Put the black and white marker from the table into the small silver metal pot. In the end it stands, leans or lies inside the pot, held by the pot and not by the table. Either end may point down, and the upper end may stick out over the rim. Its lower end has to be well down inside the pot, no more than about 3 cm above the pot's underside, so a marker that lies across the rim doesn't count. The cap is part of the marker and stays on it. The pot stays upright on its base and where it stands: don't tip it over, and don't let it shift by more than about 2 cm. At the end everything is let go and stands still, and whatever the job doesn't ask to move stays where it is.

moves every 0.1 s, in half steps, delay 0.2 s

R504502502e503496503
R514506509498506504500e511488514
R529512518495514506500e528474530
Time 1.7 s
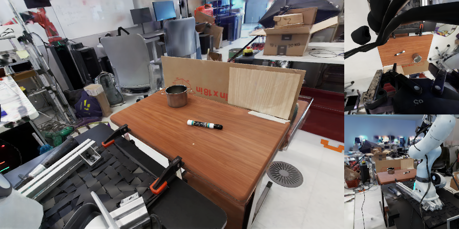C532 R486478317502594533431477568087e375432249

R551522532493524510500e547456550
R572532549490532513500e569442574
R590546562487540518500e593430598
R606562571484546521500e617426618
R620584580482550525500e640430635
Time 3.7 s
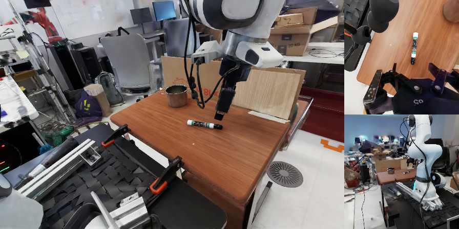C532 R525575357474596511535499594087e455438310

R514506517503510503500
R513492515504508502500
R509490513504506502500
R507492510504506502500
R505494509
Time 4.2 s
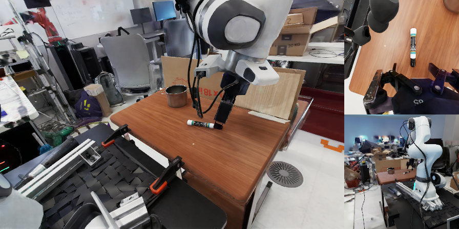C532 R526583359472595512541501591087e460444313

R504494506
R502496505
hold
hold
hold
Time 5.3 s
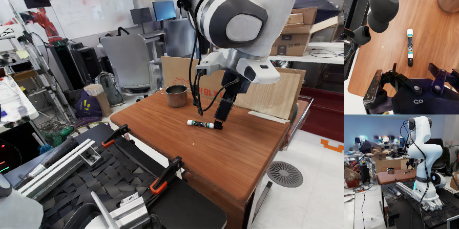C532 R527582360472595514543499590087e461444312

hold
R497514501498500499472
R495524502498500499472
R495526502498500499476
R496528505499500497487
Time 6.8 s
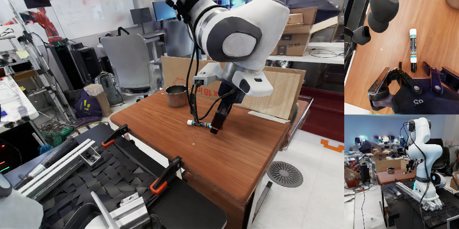C532 R524589360469594513543501590060e463447314

R506504505501498494500
R505504504
R501504503
hold
R498502495
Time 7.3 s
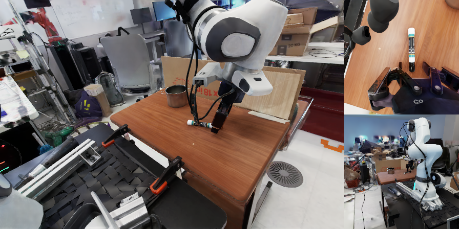C532 R525589362471595513543500590060e463447314

R499500493
R499500493
R499500493
R498498495
R497498497
hold
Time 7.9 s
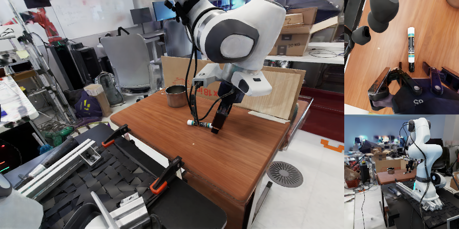C532 R525590362472595513543500590060e463447314

hold
hold
hold
hold
hold
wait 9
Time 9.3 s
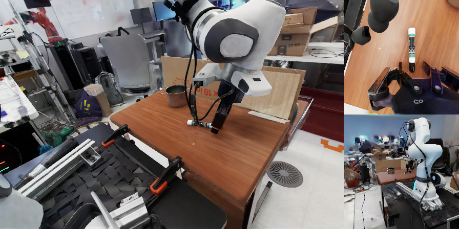C532 R524590361472595513542500591060e463447314

R500500500500500500460
R502500501500500500460
R502500501500500500460
R502500501500500500460
R502500501500500500464
R502500501500500500475
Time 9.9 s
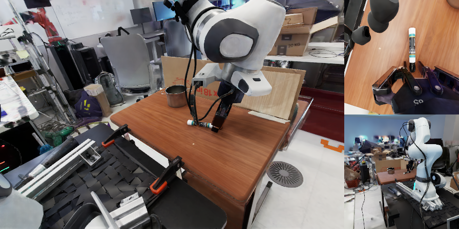C532 R524590361472595513542500591030e463447314

R502500501500500500483
R502500501500500500483
R502500501500500500483
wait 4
R498484508496494494490
R496468518493488486490
R489454533490476478490
R482444540488468473490
R474442543487462470490
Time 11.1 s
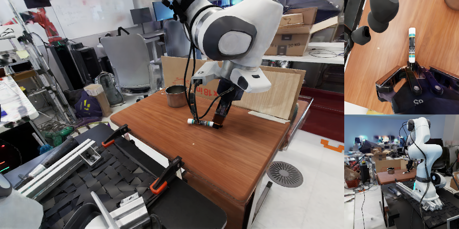C532 R525588363475596512540499592016e461446315

R472444542489460471490
R471448539490458473490
R474452537491456476490
R477456536493454477490
R481458537495452478490
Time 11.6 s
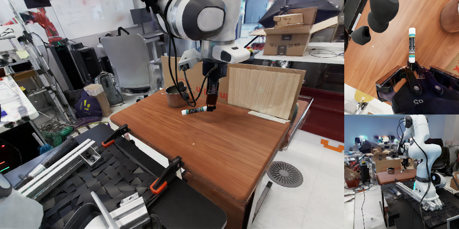C532 R521577376491600503512498599016e451439319

R480460539498450477490
R481460542499448478490
R478460543500448480490
R477460545502448481490
R477460549504448482490
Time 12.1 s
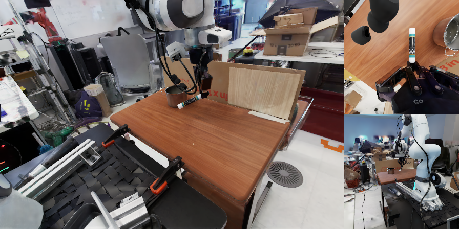C532 R518570385503600502485499599016e445435320

R476462551504448482490
R476462553505448480490
R472462555507448481490
R471462557508448482490
R470462561508448482490
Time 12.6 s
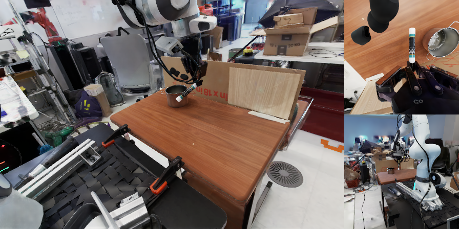C532 R515562396512599508456498590016e441433319

R470462565511448481490
R470460570514448480490
R469462572516454481490
R473466569516462481490
R477472560515470483490
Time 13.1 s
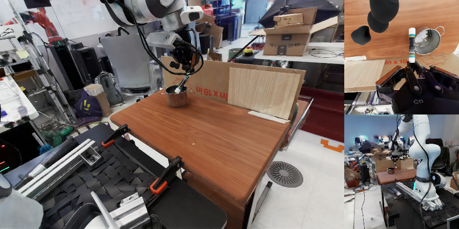C532 R510555410519596521431498572016e438431319

R484482539510478487490
R485488533510484489490
R487492529510488489490
R487494529509490491490
R486498526509490491490
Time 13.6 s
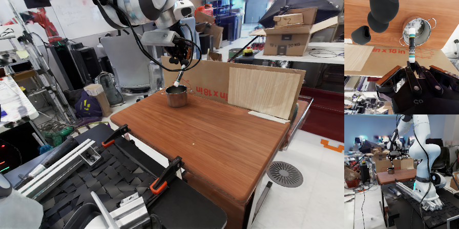C532 R506550421523592533421498561016e437431319

R486500525508492493490
R489502524505494494490
R490504522505496494490
R491506524505496494490
R494508522507498494490
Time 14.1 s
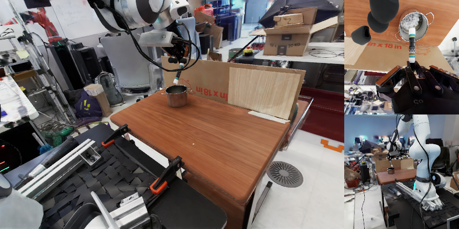C532 R504548425526588539418499557016e436431320

R497510516
R499512511
R500512509
R499512506
R499510506
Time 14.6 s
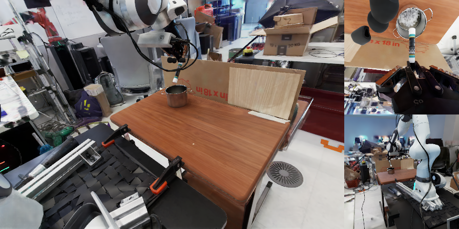C532 R503548427528587541417500556016e436431320

R499508506
R502504505
R503500503
R503496503
R503496503
